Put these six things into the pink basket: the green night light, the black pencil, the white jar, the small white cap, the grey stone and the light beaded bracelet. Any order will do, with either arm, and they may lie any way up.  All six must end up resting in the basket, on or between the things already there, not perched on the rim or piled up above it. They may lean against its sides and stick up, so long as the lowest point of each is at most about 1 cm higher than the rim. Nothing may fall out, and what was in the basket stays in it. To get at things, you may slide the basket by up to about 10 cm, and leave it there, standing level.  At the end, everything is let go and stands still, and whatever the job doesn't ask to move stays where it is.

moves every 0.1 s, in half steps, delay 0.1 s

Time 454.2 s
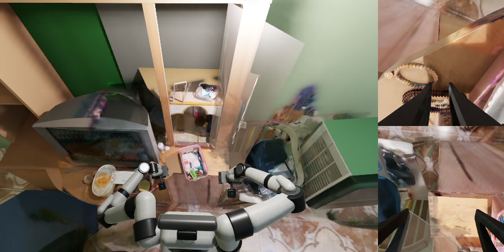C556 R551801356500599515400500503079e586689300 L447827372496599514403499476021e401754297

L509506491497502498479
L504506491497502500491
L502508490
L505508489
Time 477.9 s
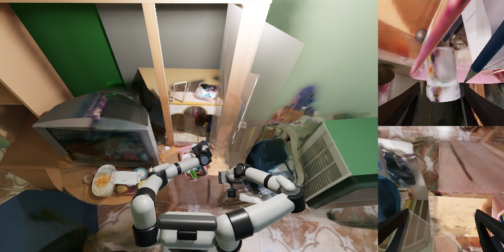C556 R551801356500599515400500503079e586689300 L503810416458573553421499439048e456741336

hold
hold
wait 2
L502468497
L505436496
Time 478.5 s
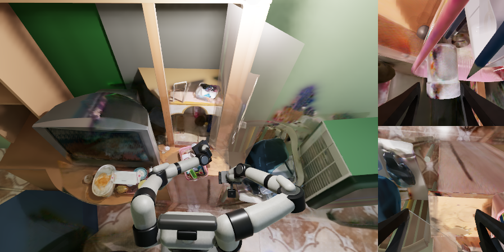C556 R551801356500599515400500503079e586689300 L503808416458573554421500439048e455740337

L475442504499506502500
L439472511496510502500
L410498510492510504500
L408512506491510506489e430470495
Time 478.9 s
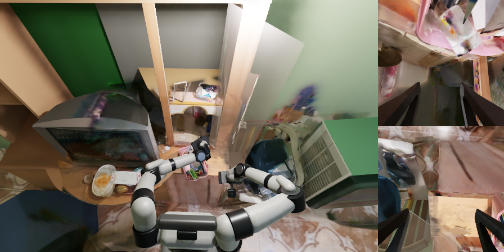C556 R551801356500599515400500503079e586689300 L499797418462573557417501444048e447734338

L421512505492514504489e437470492
L430506509493516503495
L431508508493514500500
L426512504492514501500
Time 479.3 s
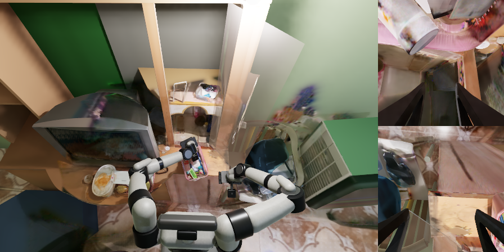C556 R551801356500599515400500503079e586689300 L484801418466576556412496452037e435730336

L422510506493512503500
L424508508494512501500
L429508507493514500500
L427510507494514501500
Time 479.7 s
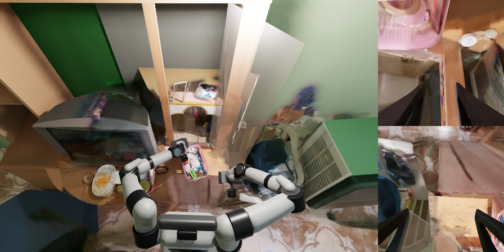C556 R551801356500599515400500503079e586689300 L470804419472578556408494462037e426726334

L433528505494510501500
L444542503496506502500
L458544500496506502500
L469542495494506501500
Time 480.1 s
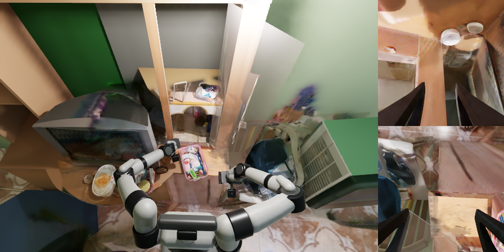C556 R551801356500599515400500503079e586689300 L460808421476579556405493469037e422724332

L481526496
L491522499e500520497
L500522503e504524498
L499532494
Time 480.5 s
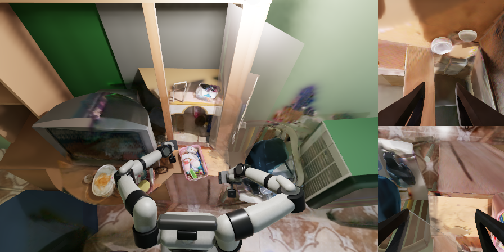C556 R551801356500599515400500503079e586689300 L456812422476579556405492470037e421727331

L501530491
L505520496
L503514502
L500514500
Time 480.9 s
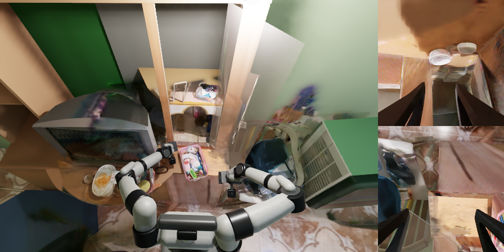C556 R551801356500599515400500503079e586689300 L455817421476580555405491471037e422730331

L500514500
L501514498
L501514498
L501508498
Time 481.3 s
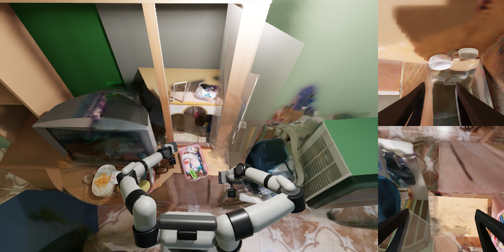C556 R551801356500599515400500503079e586689300 L455819421476580555405491471037e423731331

L500504500
hold
hold
L498512503
